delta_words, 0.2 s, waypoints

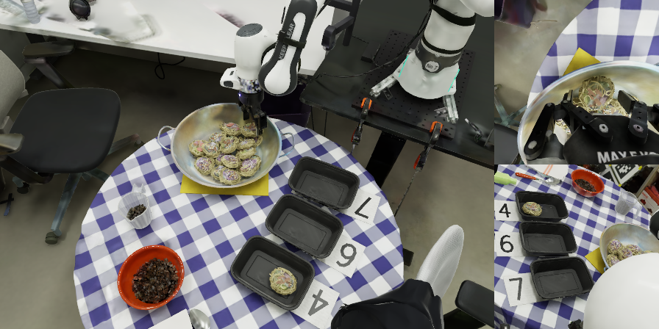R 16 896 826, 3 100 -8, 48 -8 -87, 83. Camera 958, 0 80 60, 100 0 0

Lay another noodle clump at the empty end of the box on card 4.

R left 3 down 16 near 4 tipnear 1 open 1
